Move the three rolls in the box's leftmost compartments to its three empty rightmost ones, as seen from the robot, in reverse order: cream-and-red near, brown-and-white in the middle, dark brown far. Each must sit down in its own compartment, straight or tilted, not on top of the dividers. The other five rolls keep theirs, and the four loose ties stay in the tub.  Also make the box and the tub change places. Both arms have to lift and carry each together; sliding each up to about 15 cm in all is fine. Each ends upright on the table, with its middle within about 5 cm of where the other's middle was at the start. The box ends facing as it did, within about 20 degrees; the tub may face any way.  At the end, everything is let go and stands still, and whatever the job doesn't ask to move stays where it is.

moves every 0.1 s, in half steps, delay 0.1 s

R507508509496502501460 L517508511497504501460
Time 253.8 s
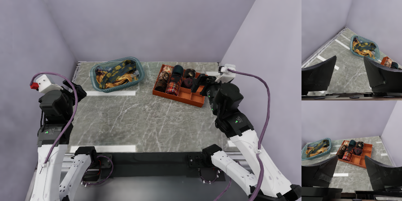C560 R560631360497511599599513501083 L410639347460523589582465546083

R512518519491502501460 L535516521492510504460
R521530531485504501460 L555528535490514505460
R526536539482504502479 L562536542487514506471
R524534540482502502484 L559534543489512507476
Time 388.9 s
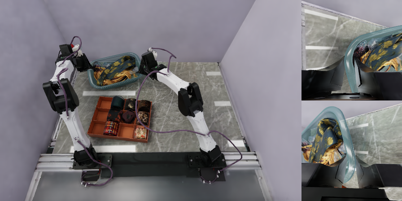C560 R484689425469558576591542505025 L398690428519568570593465508026

L499502496
L499500496
R519500501 L520504497
R538502501 L539504497
R568500501 L568502499
R593480506 L591482508
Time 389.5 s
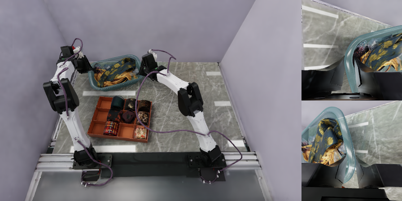C560 R485694424468560574591542505025 L399695426518572567594466510026

R601450513508504501490 L600458517511500498490
R606430519514504503490 L604436523518498498490
R600428517513504505490 L598426518517498500490
R599430515514502507490 L599422515518498502490
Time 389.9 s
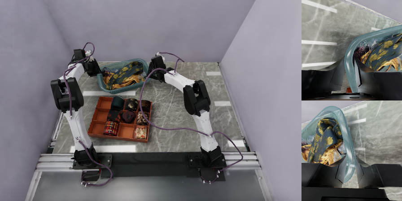C560 R499699424470564571592539504025 L413701426520574564593466511026

R576428515514502507490 L571422515518498502490
R576432513514502507490 L574426512518496502490
R581432512515502505490 L579430512516498502490
R591436508512502507490 L593432508516498502490
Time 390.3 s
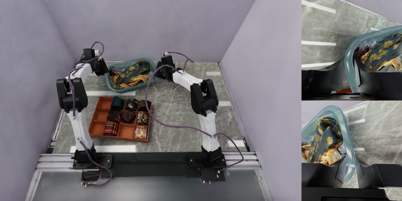C560 R511698424470563571592540504025 L426700427519574565593466511026

R575434510512502507490 L576434508515498501490
R579434510515502505490 L578432507515498499490
R580434508515502505490 L579432505516498502490
R588436504514502507490 L591434501515498501490
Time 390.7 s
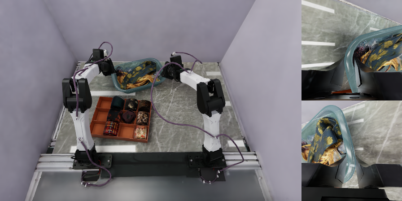C560 R523698424470564571592540503025 L437699427519574565594466510026

R574434508515502505490 L571434503515496501490
R578434507515502505490 L578434503515496501490
R579434505517502506490 L578434501515498501490
R587436502515502505490 L592436497515498501490
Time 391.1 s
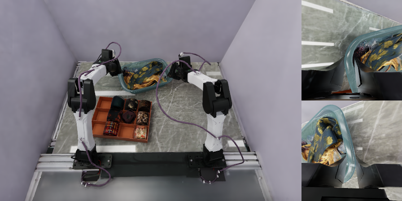C560 R535698423469564571591540503025 L449699426519574565594466510026

R573434505515502505490 L570436500515496501490
R577432505517502506490 L575436499515496501490
R578434501517502506490 L577438498513498500490
R589438496514504507490 L592440493513498500490
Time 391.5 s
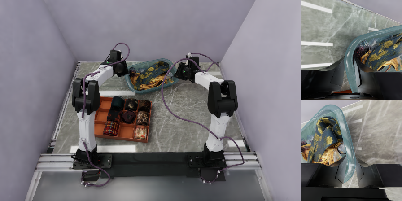C560 R546698422469564571591540504025 L460699425519573566594467510026

R574436501515502505490 L573440499513496500490
R576436502515502505490 L575444498511496500490
R580440497513504505490 L579448495509498499490
R591446490513504505490 L595454490507500498490
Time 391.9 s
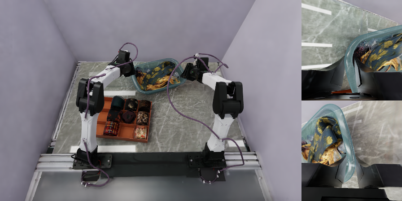C560 R557697421468562571591542505025 L471696424518571568594467509026

R578450490511504504490 L578464490
R583456488509504503490 L581474487
R584462486508504501490 L583484483
R594466481506504502490 L597488480
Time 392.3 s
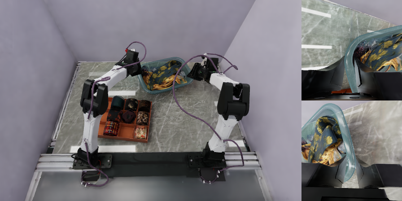C560 R568694420467560573590543506025 L482692422517569570594468508026

R580464480506504502490 L579488482
R583464477506504502490 L580488478
R582462474506504502490 L580486472
R591460473506504502490 L592484470
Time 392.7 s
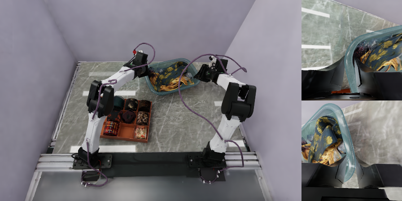C560 R579695417467560573590543506025 L494693420517569570594468508026

R596474471506504500490 L594500468
R589486473506504500490 L587512470
R565488479506504500490 L565516475
R538500488506504502490 L538526482
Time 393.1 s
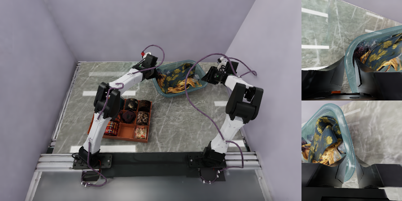C560 R592696413467560573590543505025 L507694417518568571594468507026

R520504497508502503490 L524528485
R511500504509502503490 L514524490
R510504508509502503490 L512528491
R509506510508502503490 L511530493
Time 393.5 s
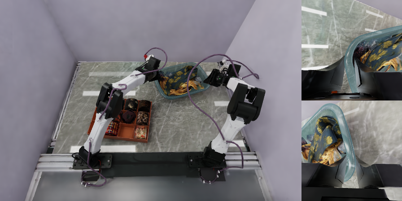C560 R595699411468560573590543504025 L510697415519569570594467507026

R507510509508502503490 L511532493
R507508509508502503490 L509530493
R508508507508502503490 L509530493
R508508507507502505490 L509530493
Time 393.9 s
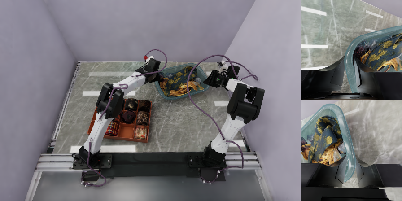C560 R595701411469560574591542505025 L510700416519568570594467507026

R507514505505502504490 L510534491
R505518504 L508538490
R504518499500502506490 L507534488495498502490
R505520498498502506490 L507534488494498504490
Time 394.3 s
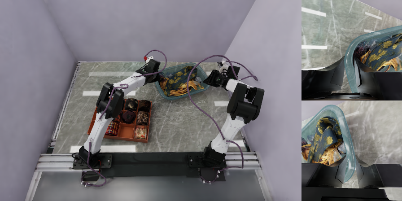C560 R596700412469558576591541506025 L510700416520567571594465507026

R503520497497502508490 L507532486494498504490
R503520497497502508490 L505532487494498504490
R503520497497502508490 L507532486494498504490
R504518495497502508490 L505532487494498504490
R504518495495502507490 L502532488494498504490
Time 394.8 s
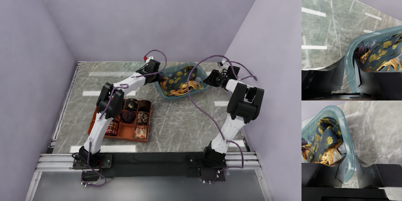C560 R596700413469557576591541507025 L510700416520567572593465507026

R503518492496502505490 L500530489494498504490
R501518492495502502490 L500530487494498506490
R502518490494502500490 L498528487494500506490
R500518489494502500490 L498526487494500506490
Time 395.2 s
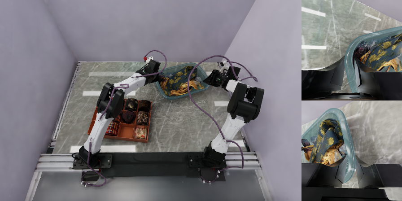C560 R596700414468555577590544507025 L510701417519566572593464508026

R500518489492500499490 L498524487494500506490
R500518489492500499490 L498524487494502506490
R500516489492500499490 L498522487494502506490
R498516489492500499490 L497522486494502506490
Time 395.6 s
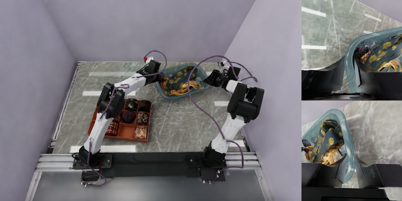C560 R596700414468554578589544506025 L511701417519566572593464509026

R498516489492500499490 L497520486494502506490
R498476495492500499490 L497478497494502506490
R496436501492500499490 L498436506492502505490
R496438501492500499540 L496438505494502506540
R495442502496498499540 L493438502497502503540
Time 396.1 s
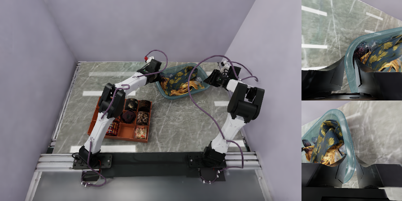C560 R597700413469557576590544504026 L511701417517569570594467509027

R490446505503496497540 L489444500501500498540
R487448506505496498507 L496436511507500492507
R488446509507498498500 L501426522511498487500
R488444510507498498500 L506424525514498486500
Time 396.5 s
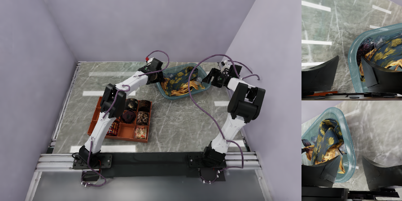C560 R598700412469559574590544502067 L510703414513574565596474510068

R488444510507498498500 L506426525514498486500
R490448511509498499500 L506438517511500487500
R496452505507498498500 L498446506508500490500
R505464498 L490446498505500491500
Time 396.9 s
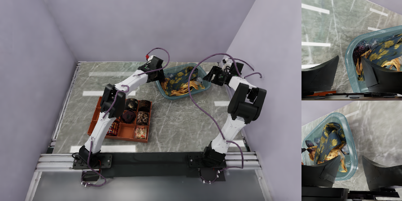C560 R598694413470558575590543503067 L511699416515572568595472509068

R504486495 L490448498507500492500
R502502494 L490456498505500493500
R498510495 L493470502505500493500
R498510495 L497484503
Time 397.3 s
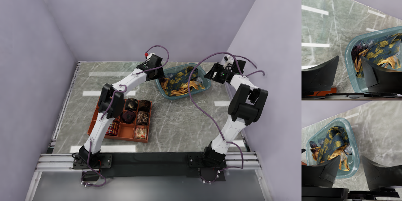C560 R598690414470557576590542504067 L510694415516570569595470509068

R499508497 L497490501
R498506499 L497488501
R498506499 L497486503
R498506499 L499482504
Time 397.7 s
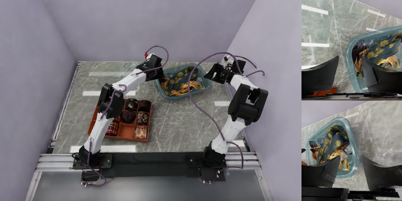C560 R598690413470558576590542504067 L510694415517571569595469508068

R498506499 L501482504
R498506499 L502490501
R498506499
R500506500 L501510498
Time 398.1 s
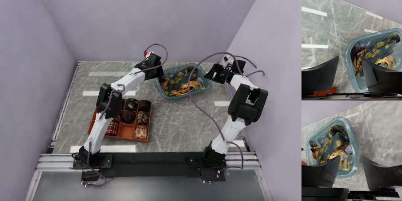C560 R598690413469557576590543505067 L510691416518569570594467508068

R500506500 L501512498
R501506498 L501510498
R503506499 L501510498
R503506499 L501510498
R503506499 L501508498
R503506499 L501508498
R503506499 L501508498
R502506501 L501508498
R500506500 L501508498
R500506500 L501508498
R500506500 L501508498
R500506500 L501508498
R500506500 L501508498
R500504500 L501508498
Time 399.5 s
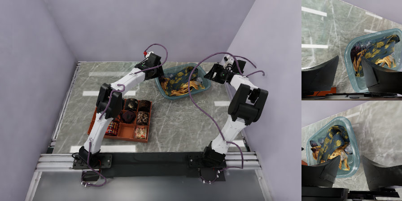C560 R598690413468557576590543505067 L510691416518569570594467508068

L501508498
L498506499
L498506499
R505480504 L499492502
R508462507 L501478504
R495436490 L496452501
